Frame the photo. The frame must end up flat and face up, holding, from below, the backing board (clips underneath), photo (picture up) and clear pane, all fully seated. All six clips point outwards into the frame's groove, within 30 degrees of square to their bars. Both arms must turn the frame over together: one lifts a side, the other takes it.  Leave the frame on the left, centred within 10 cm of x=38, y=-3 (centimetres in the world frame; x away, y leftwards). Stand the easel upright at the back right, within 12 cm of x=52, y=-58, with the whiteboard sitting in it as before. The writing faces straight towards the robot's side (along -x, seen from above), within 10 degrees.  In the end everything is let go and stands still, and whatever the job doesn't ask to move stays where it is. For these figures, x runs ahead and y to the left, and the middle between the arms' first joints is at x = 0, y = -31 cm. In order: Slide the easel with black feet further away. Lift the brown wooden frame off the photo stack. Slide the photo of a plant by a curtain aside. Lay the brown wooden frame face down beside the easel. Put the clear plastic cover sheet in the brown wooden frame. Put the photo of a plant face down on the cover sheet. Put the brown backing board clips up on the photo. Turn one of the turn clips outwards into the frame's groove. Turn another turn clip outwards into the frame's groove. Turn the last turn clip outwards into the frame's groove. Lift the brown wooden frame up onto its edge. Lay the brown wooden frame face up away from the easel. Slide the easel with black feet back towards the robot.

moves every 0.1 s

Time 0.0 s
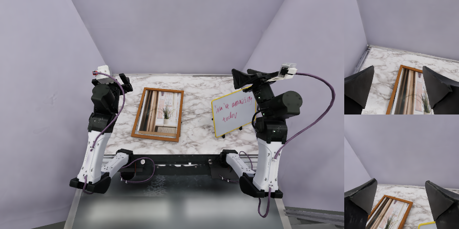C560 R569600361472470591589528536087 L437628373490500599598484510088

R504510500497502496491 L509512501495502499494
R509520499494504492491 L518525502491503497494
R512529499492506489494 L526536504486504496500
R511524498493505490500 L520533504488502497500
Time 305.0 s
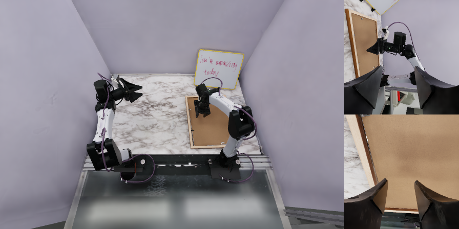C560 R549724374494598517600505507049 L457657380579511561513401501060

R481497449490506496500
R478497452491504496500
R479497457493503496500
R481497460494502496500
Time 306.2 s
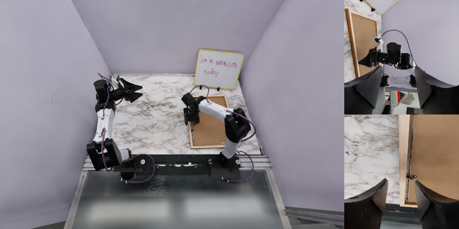C560 R532728360492599513600507505049 L457657380579511561513401501060

R513515479493500492500
R515516480493500492500
R516515480493500492500
R516512480493500492500
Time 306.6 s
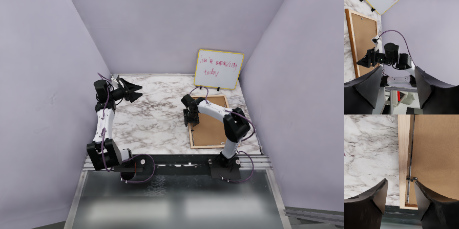C560 R532730359493599512600507505049 L457657380579511561513401501060

R515509481493500493500
R514507482494500493500
R515507481493500493500
R515507481493500492500
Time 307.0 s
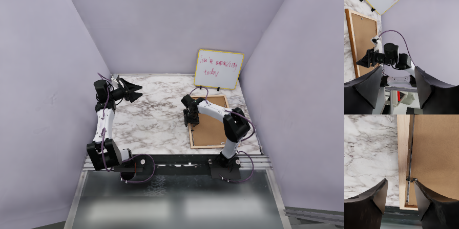C560 R532731359493599512600506505049 L457657380579511561513401501060

R514506482493500493500
R511504485495500494500
R509502489496500496500
R506500494498500497500
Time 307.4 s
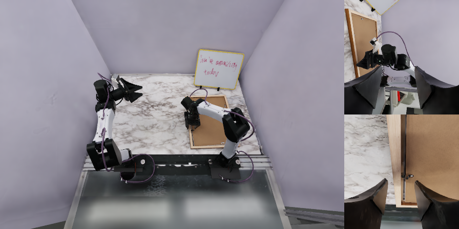C560 R534732355498600508600502505049 L457657380579511561513401501060

R503498498
hold
R499499501
R498499502
